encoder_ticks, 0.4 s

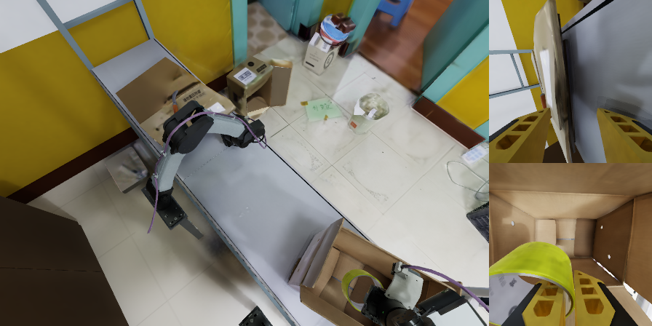R joints -14 80 91 -83 -6 -32, 271 -351 269, 32 3 -95, 31 -95 7, 7. L joints -6 124 76 -48 -59 -6, 374 404 50, 4 86 -52, -4 -52 -86, 59. Camera 63 -106 914, 29 33 -90, 75 -66 0
1886,2959,3080,1103,1976,1688,7,1980,3462,2918,1504,1378,1984,59

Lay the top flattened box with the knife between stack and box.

1897,2989,2943,1182,1983,1691,0,2041,3441,2866,1638,1368,2106,60
